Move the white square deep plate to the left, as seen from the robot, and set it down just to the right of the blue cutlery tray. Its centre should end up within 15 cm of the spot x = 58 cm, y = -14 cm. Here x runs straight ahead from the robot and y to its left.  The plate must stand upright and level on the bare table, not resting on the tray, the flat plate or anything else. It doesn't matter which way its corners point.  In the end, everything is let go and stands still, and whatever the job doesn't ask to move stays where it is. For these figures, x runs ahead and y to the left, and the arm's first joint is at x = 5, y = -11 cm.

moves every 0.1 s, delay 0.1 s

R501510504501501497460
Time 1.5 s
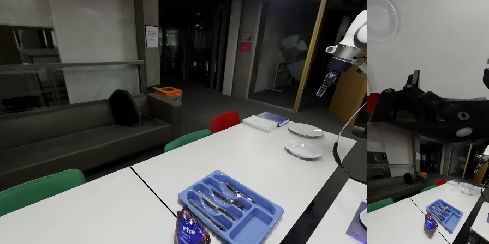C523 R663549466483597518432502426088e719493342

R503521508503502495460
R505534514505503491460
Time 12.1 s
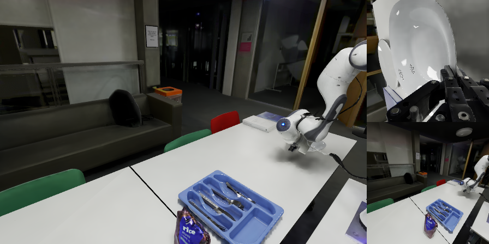C523 R687640507565560547452580464005e674501422

R500504502
R499504502
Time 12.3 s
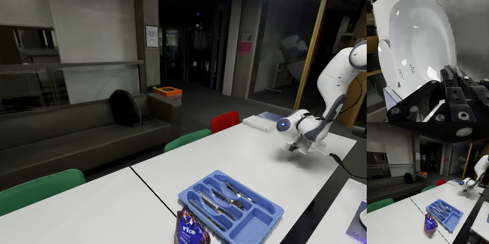C523 R687640507565560547452580464005e674501422

R499504502
R499504502
R499503502
R499503503
R499502503
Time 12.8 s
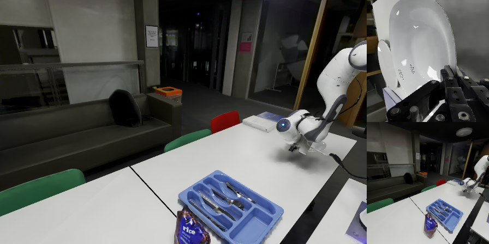C523 R687641507565560547452580464005e674501422

R499501503
R499500503
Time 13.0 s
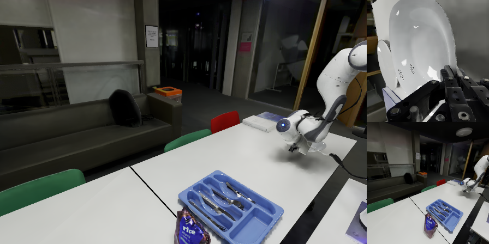C523 R687641507565560547452580464005e674501422

R499500502
hold
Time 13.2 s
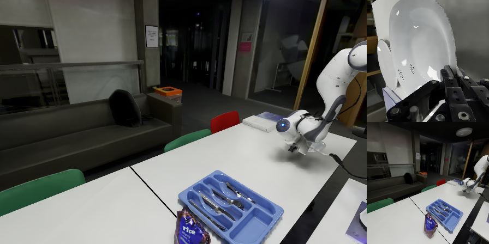C523 R687641508565560547452580464005e674502422

hold
hold
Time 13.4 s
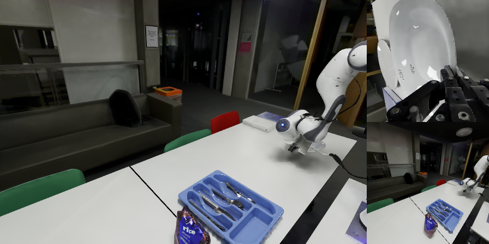C523 R686641508565560547452580464005e673502422

hold
R490500492500498500495
R480499485500496500495
R469499477500493500495
R462498469501490500495
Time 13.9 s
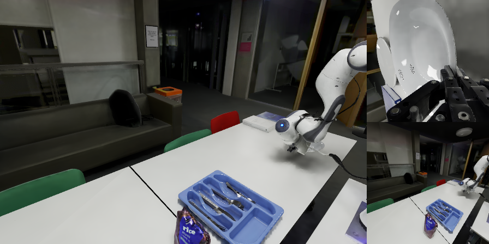C523 R684641507564560548453580463005e673502422

R462495466501489500495
R463491465502486500495
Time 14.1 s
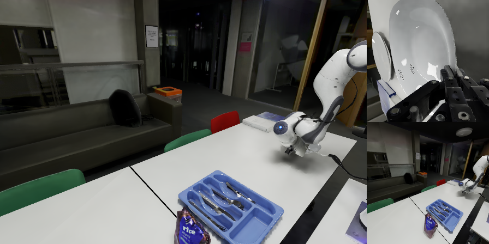C523 R677643503561561550454579460005e670502421

R464487466502484500495
R465485466502483500495
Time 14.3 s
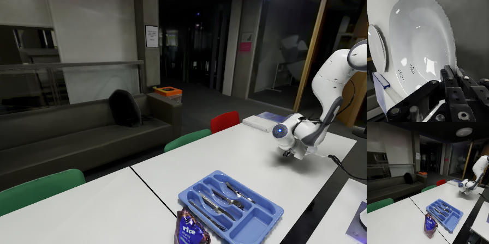C523 R671644499558561554457579457005e668501419

R476485473502487500495
R475485472502486500495
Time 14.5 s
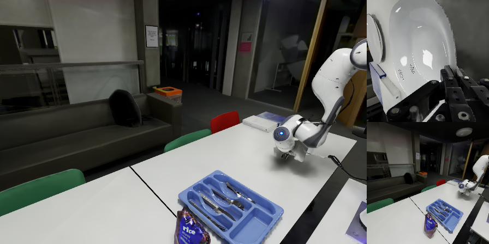C523 R665644495554561558460579454005e667500417

R473486472502485500495
R468486469502482500495
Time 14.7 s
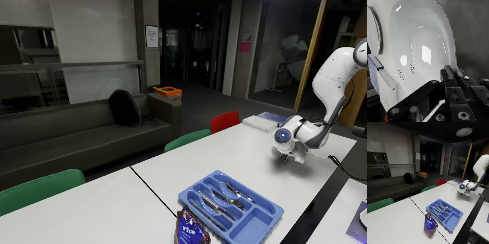C523 R660643491549561562464579451005e666498414

R463487466502481501495
R462487465502480501495
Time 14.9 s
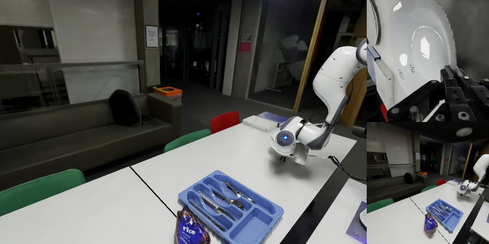C523 R656643488545561565467579449005e666497412

R463487466502480501495
R464487466502480501495
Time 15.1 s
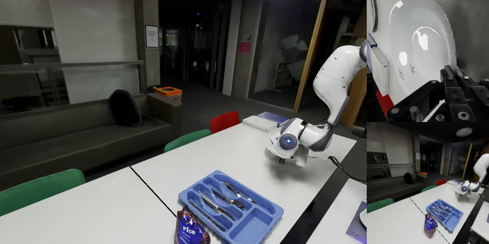C523 R649643484539561569472579446005e665496410

R464487466502480501495
R464487466502480501495
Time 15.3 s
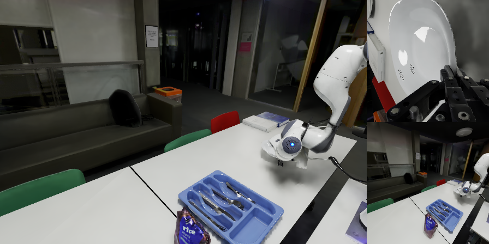C523 R643642479532561573478579443005e664495408

R464487466502481501495
R463487466502482501495
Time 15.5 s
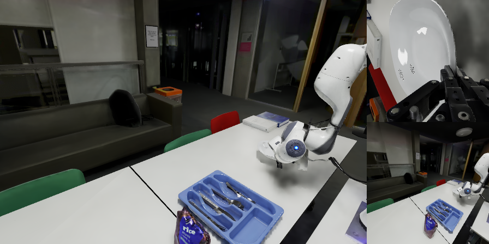C523 R637642475525561575483579442005e663495405

R463488466502482501495
R474488474502486502495
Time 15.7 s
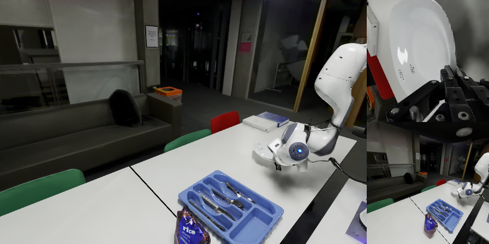C523 R631642470519561577488579440005e662494403

R474489475502487502495
R473489474502488501495
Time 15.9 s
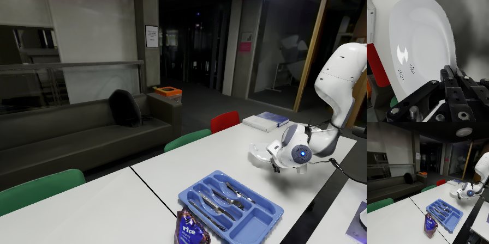C523 R625642466513561578492579440005e661494402

R468490471502487501495
R474490476502489501495
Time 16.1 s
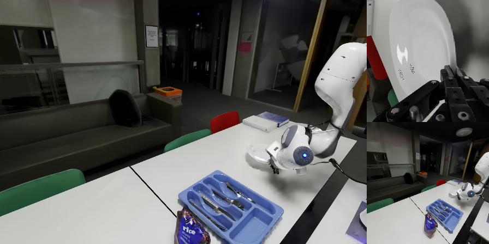C523 R620642462508561579495579439005e660494400

R474496476502491501495
R475503477502493501495
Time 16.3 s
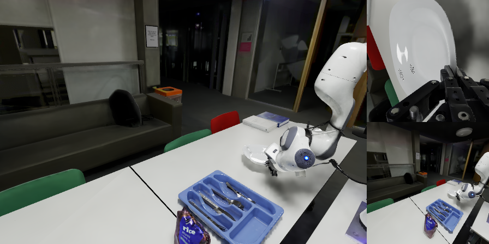C523 R616641459505561579497579439005e659494399

R475508477502494501495
R477511479501496501495
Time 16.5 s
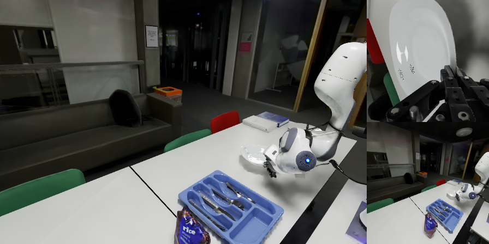C523 R613641456502560580500580440005e658494398

R483518485
R489520491
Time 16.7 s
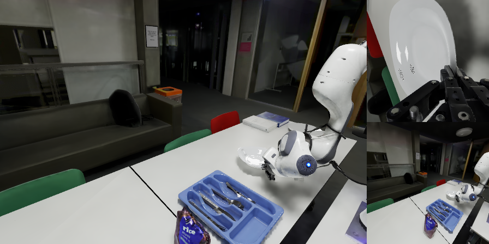C523 R609643453499560580501580440005e655495398

R494521495
R496520496
